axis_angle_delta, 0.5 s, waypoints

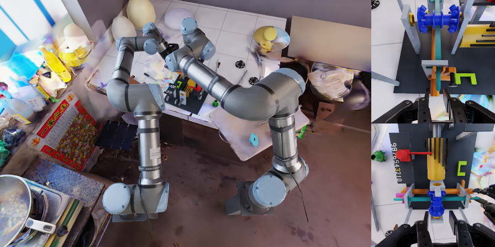R 730 -53 197, 22 -11 -97, 46 89 0, 40. L 811 55 74, -17 -45 -88, -89 46 -6, 28. Camera -122 18 1068, 47 0 -89, -4 -100 -2

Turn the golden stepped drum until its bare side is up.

right position: 0.0 0.0 0.0; gripper: 4.0
left position: -2.9 14.3 11.0; rotation: 0.59 -0.08 0.80 12.3; gripper: 2.7
